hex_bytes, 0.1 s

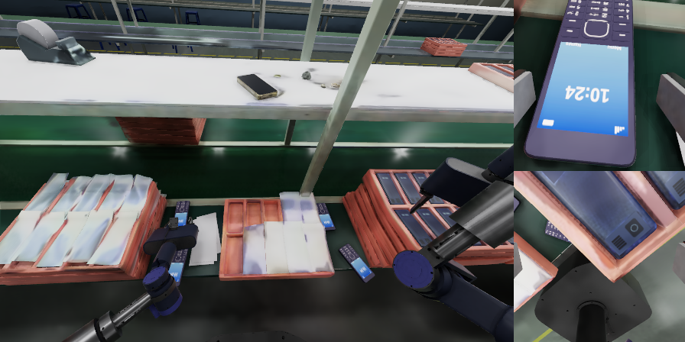R 501 441 248, 1 100 -3, 77 -2 -64, 89. L -271 729 370, -15 58 80, 98 0 19, 70. Camera 754, 4 74 67, 100 -5 0

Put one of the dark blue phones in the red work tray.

8008008008008008000197EA8027F480080080039A
